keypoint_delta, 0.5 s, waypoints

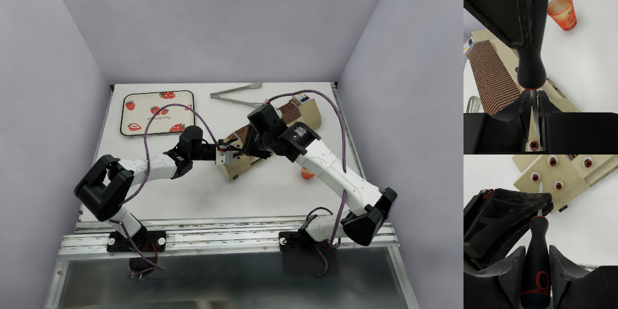R 70 708 427, -29 79 54, 93 37 -4, 26. L 51 782 463, 98 16 9, 0 51 -86, 5. Camera 958, 2 86 50, 100 -3 0

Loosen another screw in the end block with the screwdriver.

R500502502524512494476493497 L498495507499497504499502496
